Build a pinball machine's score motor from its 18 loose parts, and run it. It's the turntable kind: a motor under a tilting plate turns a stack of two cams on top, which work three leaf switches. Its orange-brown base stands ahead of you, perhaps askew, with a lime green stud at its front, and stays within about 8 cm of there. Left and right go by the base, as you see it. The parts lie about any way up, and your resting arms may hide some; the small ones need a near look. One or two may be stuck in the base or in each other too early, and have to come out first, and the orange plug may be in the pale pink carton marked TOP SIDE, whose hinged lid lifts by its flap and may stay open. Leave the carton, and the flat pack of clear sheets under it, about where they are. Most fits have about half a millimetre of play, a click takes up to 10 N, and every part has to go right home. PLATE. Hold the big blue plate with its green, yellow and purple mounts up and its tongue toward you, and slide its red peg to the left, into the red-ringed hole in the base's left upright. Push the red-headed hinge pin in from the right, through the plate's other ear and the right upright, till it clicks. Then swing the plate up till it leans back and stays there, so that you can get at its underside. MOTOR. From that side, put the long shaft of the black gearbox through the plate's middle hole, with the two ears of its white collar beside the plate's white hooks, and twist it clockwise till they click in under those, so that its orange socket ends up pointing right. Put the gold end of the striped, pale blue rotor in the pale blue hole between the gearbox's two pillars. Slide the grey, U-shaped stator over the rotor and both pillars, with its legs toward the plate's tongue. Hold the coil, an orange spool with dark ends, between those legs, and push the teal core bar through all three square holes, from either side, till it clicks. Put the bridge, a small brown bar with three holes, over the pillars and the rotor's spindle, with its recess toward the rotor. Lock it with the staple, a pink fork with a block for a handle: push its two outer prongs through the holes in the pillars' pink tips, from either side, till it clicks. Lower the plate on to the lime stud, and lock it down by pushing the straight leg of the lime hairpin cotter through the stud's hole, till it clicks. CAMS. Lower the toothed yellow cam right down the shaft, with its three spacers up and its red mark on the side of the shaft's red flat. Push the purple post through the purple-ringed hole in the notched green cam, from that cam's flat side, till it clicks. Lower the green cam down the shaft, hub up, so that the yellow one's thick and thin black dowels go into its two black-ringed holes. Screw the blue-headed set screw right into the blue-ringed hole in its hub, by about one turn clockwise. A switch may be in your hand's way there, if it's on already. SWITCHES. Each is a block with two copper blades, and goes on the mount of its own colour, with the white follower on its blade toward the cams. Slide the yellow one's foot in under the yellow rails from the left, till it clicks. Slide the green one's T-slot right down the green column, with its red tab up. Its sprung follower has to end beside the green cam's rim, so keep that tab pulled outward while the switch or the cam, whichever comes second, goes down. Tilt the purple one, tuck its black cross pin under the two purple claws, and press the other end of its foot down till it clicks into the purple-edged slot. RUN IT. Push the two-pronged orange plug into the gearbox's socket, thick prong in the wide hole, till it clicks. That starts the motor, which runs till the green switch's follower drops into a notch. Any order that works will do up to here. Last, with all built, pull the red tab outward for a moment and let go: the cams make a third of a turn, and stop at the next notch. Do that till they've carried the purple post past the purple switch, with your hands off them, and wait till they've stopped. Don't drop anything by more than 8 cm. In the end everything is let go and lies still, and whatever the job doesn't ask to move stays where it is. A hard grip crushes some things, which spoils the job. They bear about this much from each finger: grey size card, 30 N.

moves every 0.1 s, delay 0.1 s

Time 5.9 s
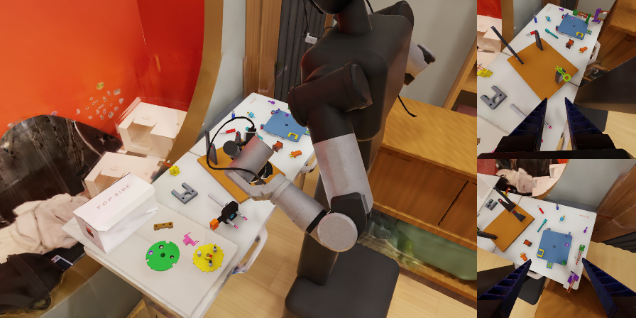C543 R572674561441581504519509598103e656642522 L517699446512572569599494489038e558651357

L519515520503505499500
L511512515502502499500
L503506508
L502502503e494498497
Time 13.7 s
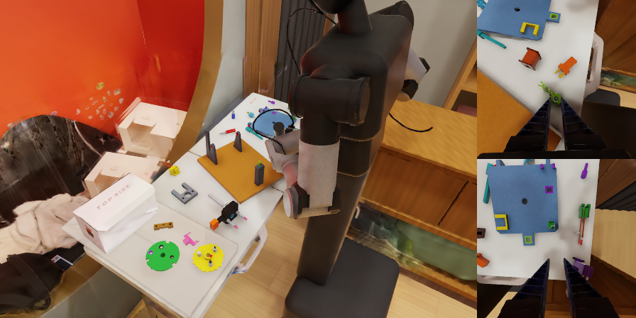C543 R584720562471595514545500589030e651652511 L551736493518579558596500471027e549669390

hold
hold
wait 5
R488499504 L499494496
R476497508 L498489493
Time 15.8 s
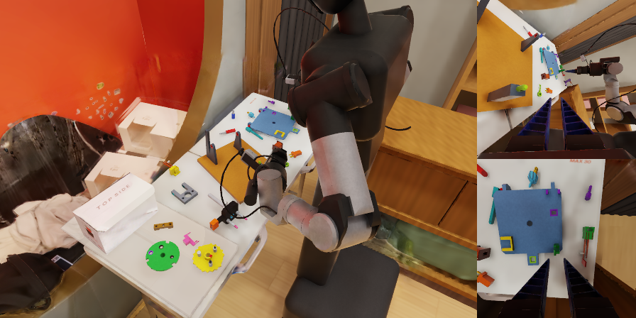C543 R570720566471595514545501589030e640657520 L533699469508528596539411523021e558647354

L468487475509476475500
L475487476508479478500
L485487483507485484500
L493491488505490489500
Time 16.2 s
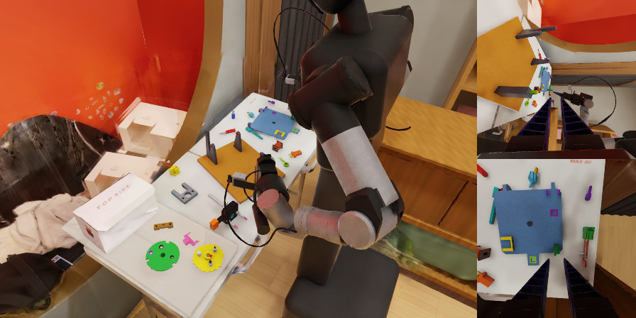C543 R570720566471595514545501589030e640657520 L520692460483516597500401516021e571644355

L497494494503495494500
L500498498
hold
hold
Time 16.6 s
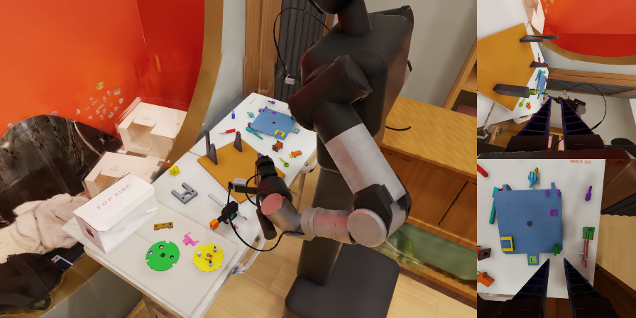C543 R570720566470595514545501589030e640657520 L519690458478514596491401513021e574642356

hold
R499505501
R497511502
R495518502
R492522503500499499500
R493522503
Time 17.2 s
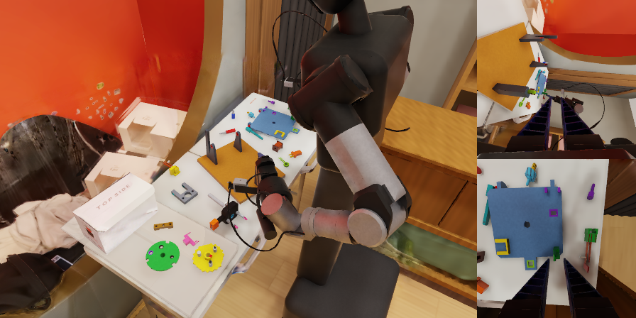C543 R569725567471595514544500590030e638658520 L519690458478514596491401512021e574642356

R494518503
R496513502
R497508501
R498504501
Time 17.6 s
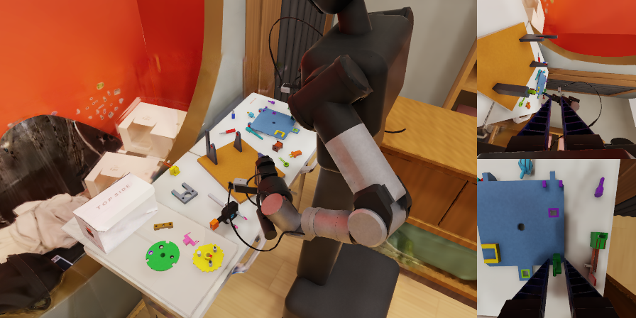C543 R567732568471595514544500590030e635659520 L519690458478514596491401512021e574642356

R499502501
R499501500500500500470
R499500500500500500470
R499500501500500500484
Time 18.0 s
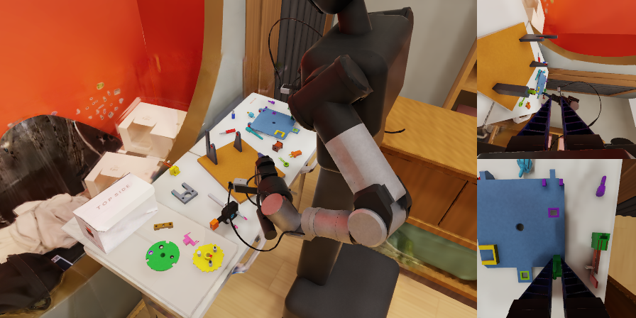C543 R566733568471595514544500590015e635660520 L519690458478514596491401512021e574642356

R499500501500500501487
R499500500500500501486
R500500500500501500486
hold
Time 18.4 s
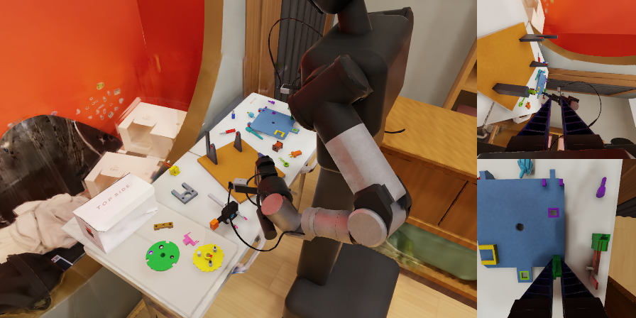C543 R566733568471595514544500590014e635660520 L519690458478514596491401512021e574643356

hold
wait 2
R500493500 L498501509
R500487500 L496502517
R494473496501498500490 L495502524
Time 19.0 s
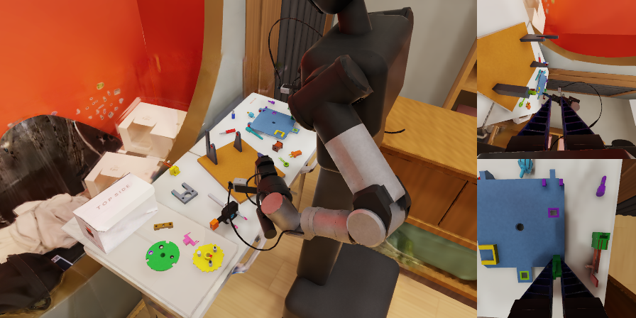C543 R566732568471595514544500590014e634660520 L518691459478515596490401513021e574644357

R489462491501497498490 L495502525
R473460480500497498490 L496502520
R462462471499497499490 L497501513
R462465460498501497490 L498501506
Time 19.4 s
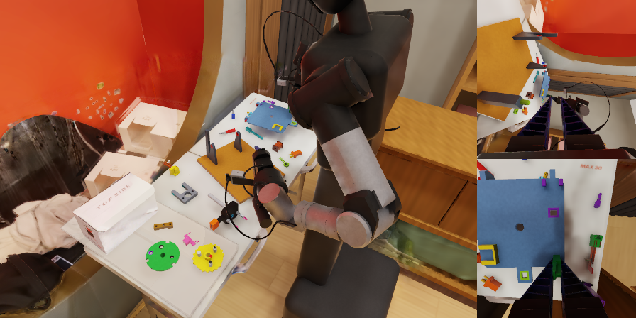C543 R560718562475596513542499591014e630659525 L517692468478514596491401512021e571648359

R467466457498506494490e460499526 L499501503
R476466453500519492490e462459576
R489465457504529488490
R492469448504533489490e426417586
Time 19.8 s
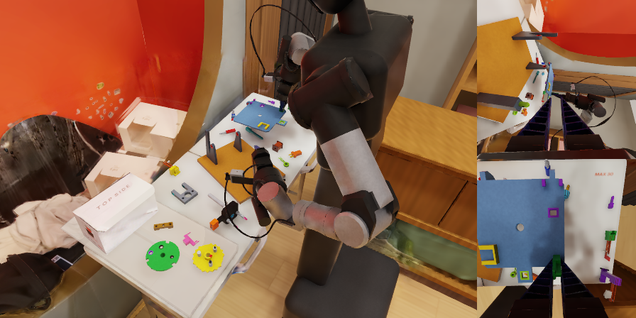C543 R548706545483598512555499584014e615656538 L516692469478514596491401512021e570649359

R491469441505535490490e408421562
R491474436504529492490e407435536
R489477433503522494490e410450514
R488481431501512497490e419466495
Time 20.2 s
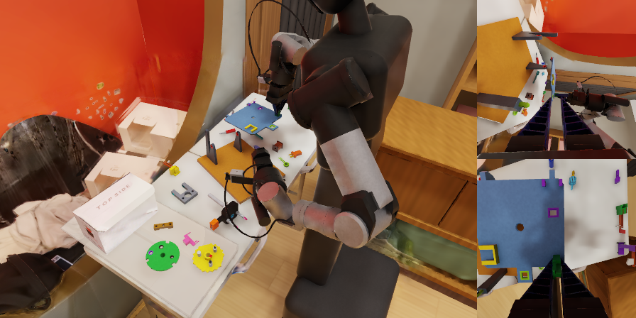C543 R542698525493599513575497566014e594641553 L516692469478514596491401512021e570649360

R485485431499501500490e433482481
R487490444497493501490
R492493454496493501490
R496495464496494501490
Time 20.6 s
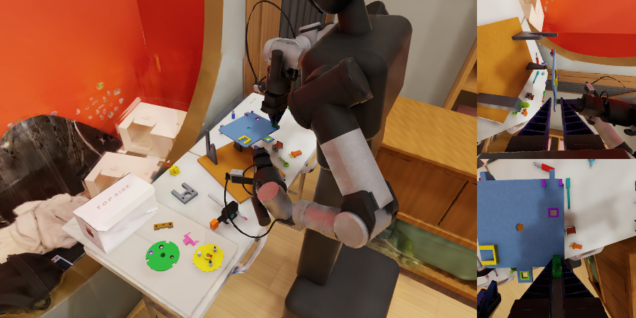C543 R536692499494599510576499565014e570633548 L516692469478514596491401512021e570649360

R498496473497496501490e481486494
R499497483499498500490e484479500
R498498491500497501490
R500499496
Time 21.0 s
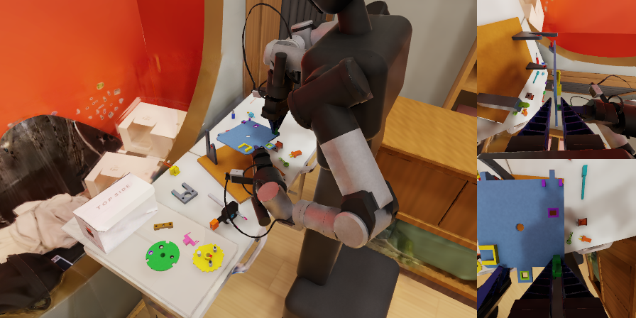C543 R536691489492600506573502569014e563630544 L516692469478514596491401512021e570649360

Re498495501
Re498495501
hold
hold
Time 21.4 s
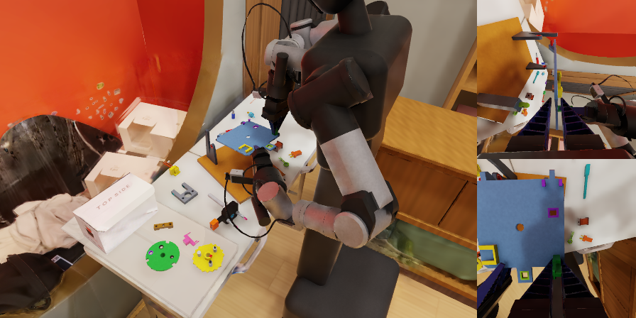C543 R536691488492600505572502570014e562629544 L516692469478514596491401512021e570649360

hold
L500500504
L499501508499499500500
L498500511
L498499513
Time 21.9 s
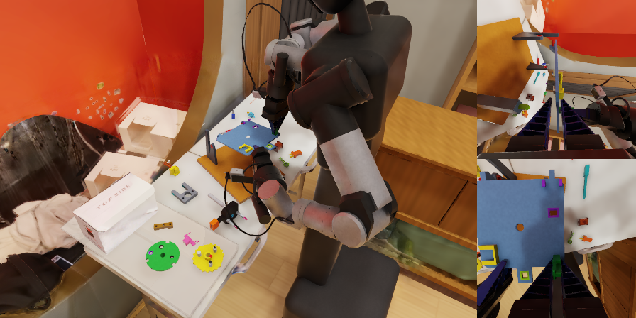C543 R536691488492600505572502570014e562629544 L516693471477515596491401513021e569650360

L498499510
L499500506
L499501503
hold
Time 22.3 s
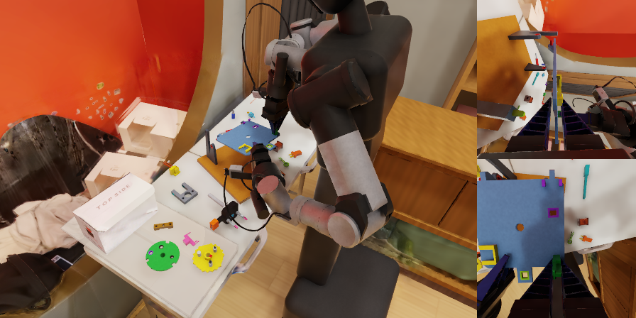C543 R536691488492600505572502570014e562629544 L515693474477515596491401513021e568651361

L500500501500500500479
L500500500500500499479
L500500500500500499492
hold
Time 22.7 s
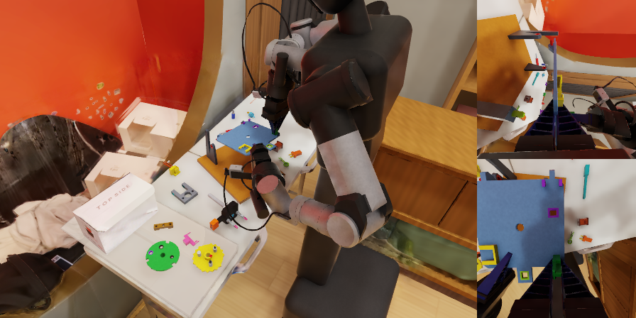C543 R536691488492600505572502570014e562629544 L515693474477515596491401513005e567652361

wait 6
R500500500500500500514
R500500500500500500508
R500501500500500500506
hold
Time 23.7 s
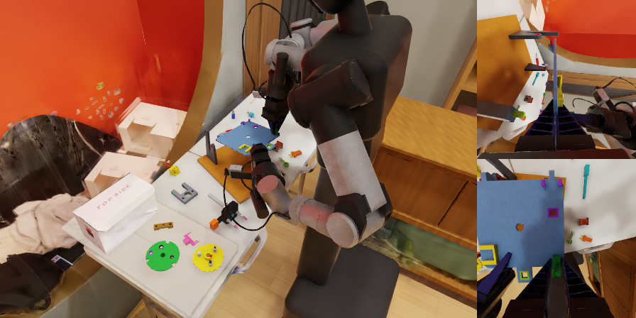C543 R536691488492600505572502570022e562629544 L515693474477515596490401513005e567652361

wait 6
R500493500
R501487499
R500477498e489475503
R501472497e487467504
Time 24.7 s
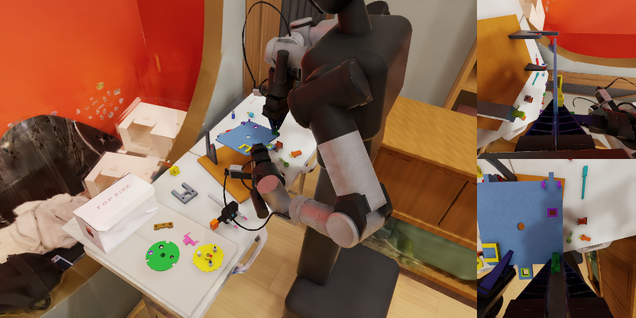C543 R536688488493600505572502569022e561627544 L515693474477515596490401513005e567652361

R497469502502499501500
R496468503501497501500
R481480518504489501509
R467493532507481501509e501470509
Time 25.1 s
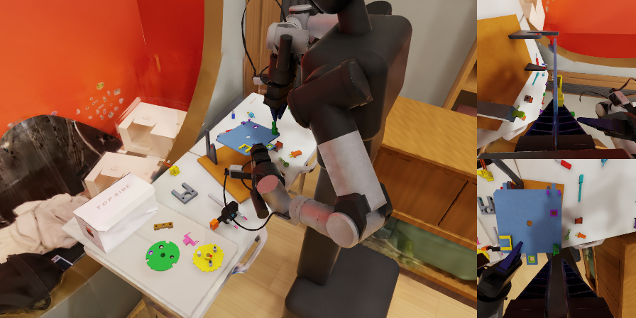C543 R535676489492599506568501574024e557616546 L515693474477515596490401513005e567652361

R462506541507481501505e507473513
R462514546506481501500
R466523547503481501500
R469528546501482501500
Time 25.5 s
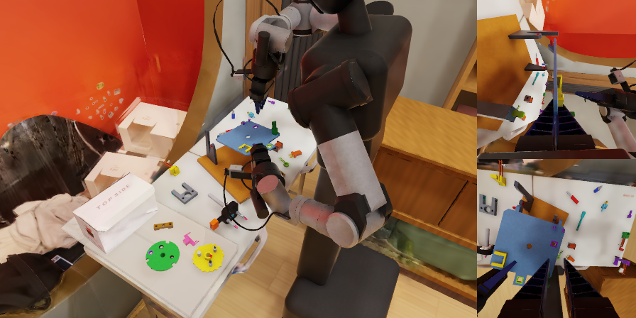C543 R520679506487599511541495591030e560609550 L515693474477515596490401513005e567652361

R475532543500484500500
R477533539500484500500
R481533536500485500500
R484533534499486500500
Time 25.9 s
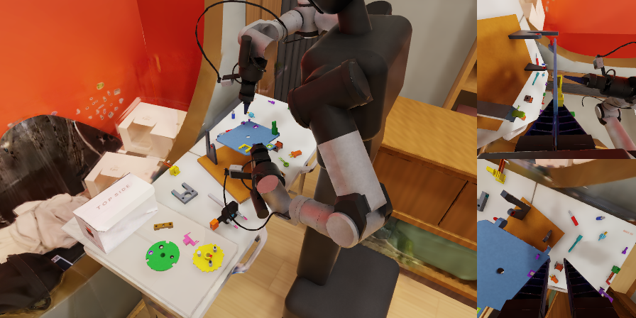C543 R508692522483598507515495599030e567613554 L515693474477515596490401513005e567652361

R484538535498485500500
R483543537498483501500
R485547536497482502500
R486549534497482502500
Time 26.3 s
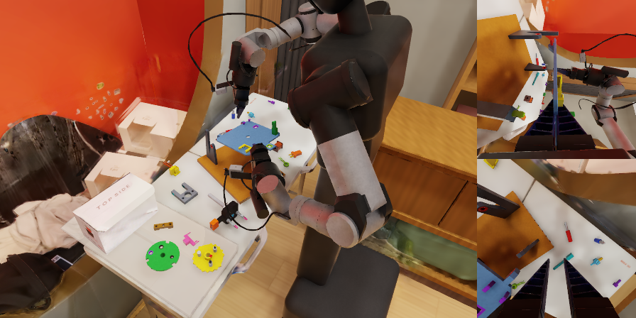C543 R500708537480598500487498599030e569619554 L515693474477515596490401513005e567652361

R490545529498486502500e500529488
R492540522498489503500e498528486
R494528512497494502500
R497518506498499501500
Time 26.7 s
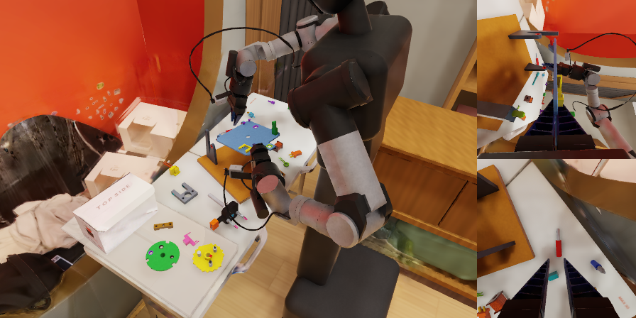C543 R496726547478597492466500594030e569629550 L515693474477515596490401513005e567652361

R496506501
R499502499
R498499498
R498499498
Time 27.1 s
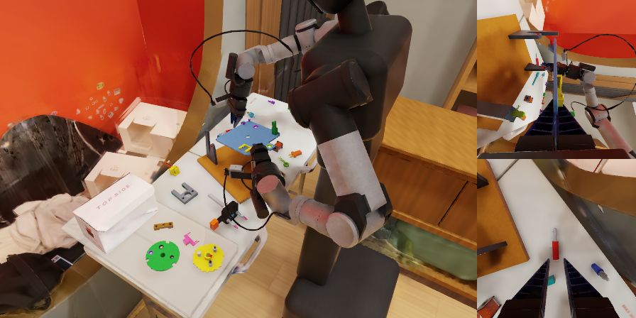C543 R496729548477597491465500594030e568631548 L515693474477515596490401513005e567652361

R498499498
R498499498
R499499498
hold
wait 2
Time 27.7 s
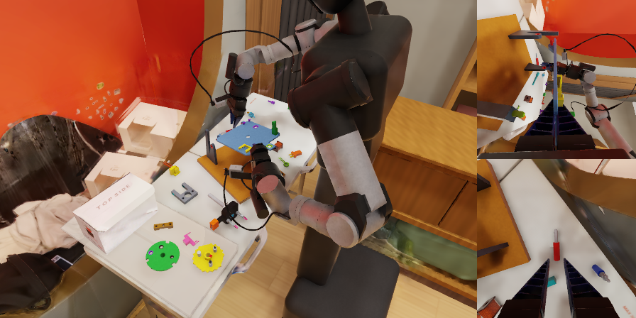C543 R496729548477597491465501594030e568631548 L515693474477515596490401513005e567652361

hold
R498505500
R497510499500499500500
R496514497
R497516498
R499513499
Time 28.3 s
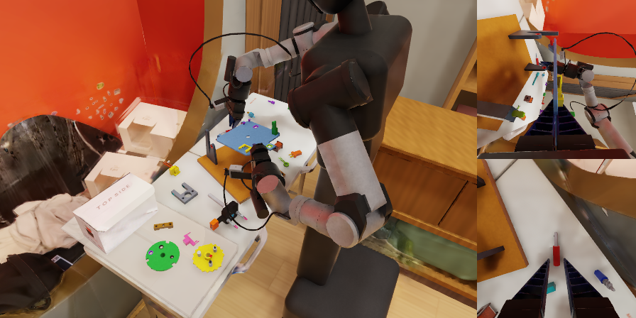C543 R494733547477597490464501593030e566633545 L515693474477515596490401513005e567652361

R500509500
R499505500
R500503499
R500501500500500500469
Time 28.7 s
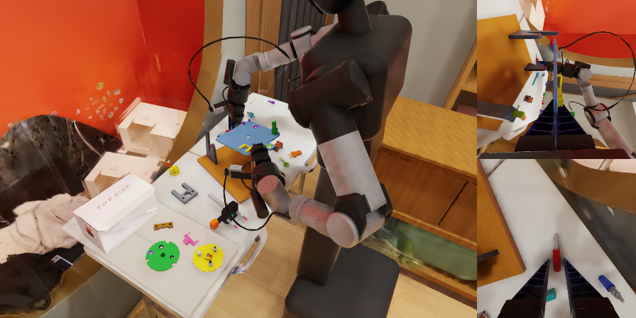C543 R493736547477597491464501593030e564635542 L515693474477515596490401513005e567652361

R500500500500500500469
R500500500500500500483
R500500500500499500486
R500500500500499500486
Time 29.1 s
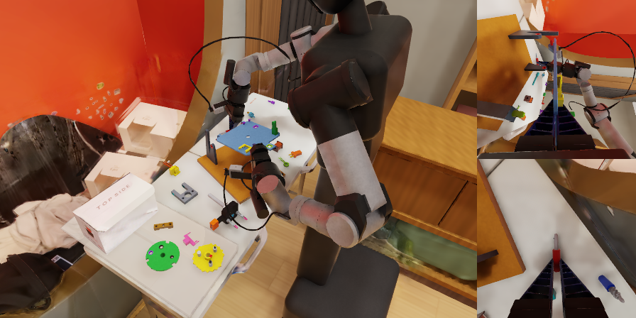C543 R493736547477597491464501593014e564635542 L515693474477515596490401513005e567652361

R500500500500500500486
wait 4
R500492500 L499505502500501500496
R500484500 L499510504500503500496
R499467493507497501490 L497519507501505499496
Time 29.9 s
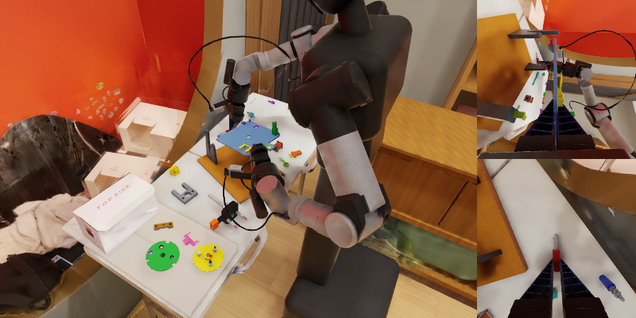C543 R494734546477597490464501593014e565634543 L515694475478515596491401513005e566653362

R499455481513495502490 L496525509501506499496
R497456459517486507490 L493524506501505499496
R499463451519482510490 L491519502501504499496
R498467451523482513490 L491511498
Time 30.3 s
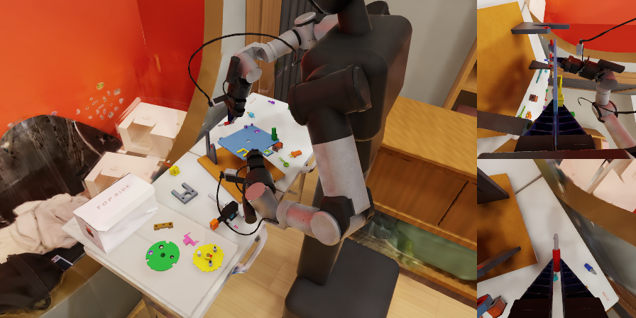C543 R492717538470595508457480588014e567626550 L514702478487513598491401512005e560658367

R492467461527484517490e489510486 L492505496
R496476470524488516490e491519483 L496502497
R503485481519494514490 L497501499
R505492491514497510490
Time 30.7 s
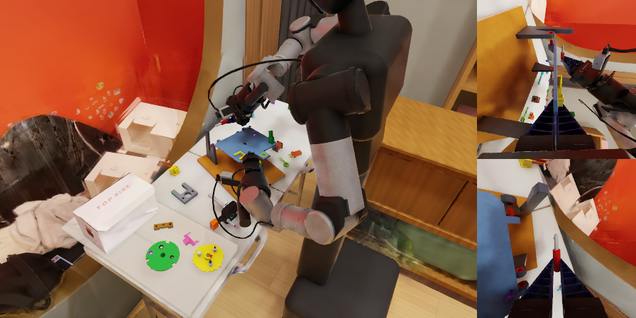C543 R489704524446578532452440565014e564629546 L511704477488513598491401512005e557660368

R504496491509497507490
R503499497504499503490
R503502499
R501501501
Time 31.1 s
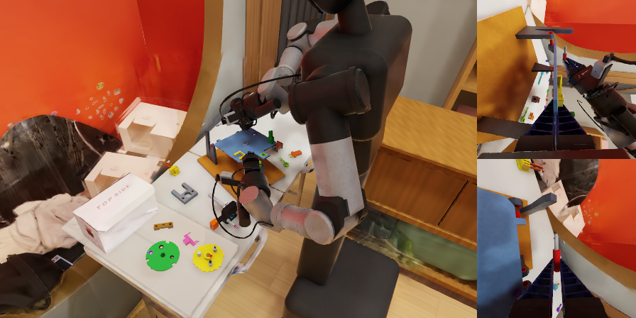C543 R490702521439569539456430556014e562632542 L511704477488513598491401512005e557660368

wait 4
L500500499
L499500499
L497500498
L497500497
L496500496
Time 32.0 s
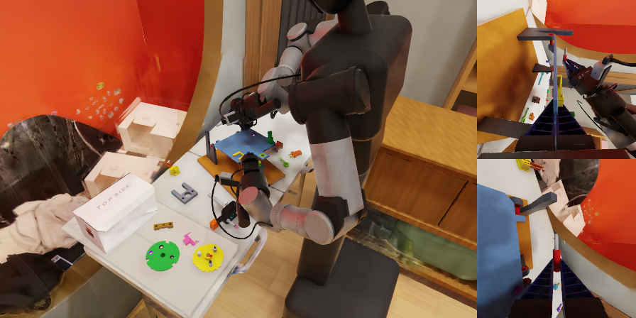C543 R490702521439569539456430556014e562632542 L510704477487514598491401512005e557660368

L496500496
L495500496
L496500497
L496500496
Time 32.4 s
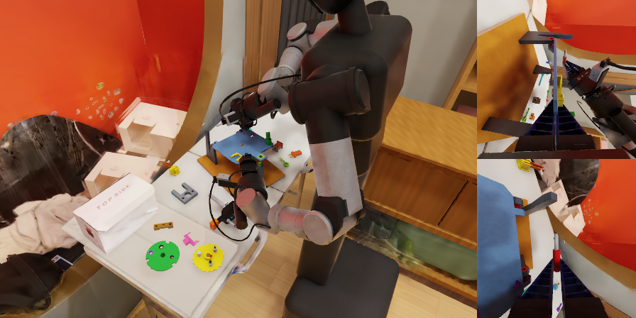C543 R490703521439569539456430556014e562632542 L509704475487513598491401512005e556659368

L496500497
L497500498
hold
hold
